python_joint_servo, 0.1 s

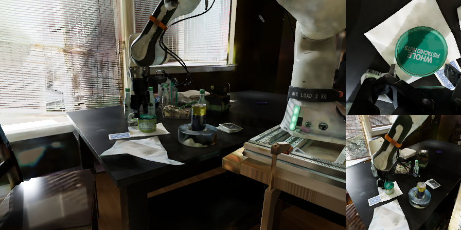R joints 26 39 -4 -108 5 146 -10, 586 227 69, -1 0 -100, -50 87 0, 87. Camera -184 778 309, 70 -67 -24, -70 -72 0
arm.servo_j([0.445, 0.688, -0.079, -1.877, 0.085, 2.554, -0.183])
arm.gripper.move(0.087)

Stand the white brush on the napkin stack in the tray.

arm.servo_j([0.445, 0.688, -0.079, -1.877, 0.085, 2.554, -0.186])
arm.gripper.move(0.088)
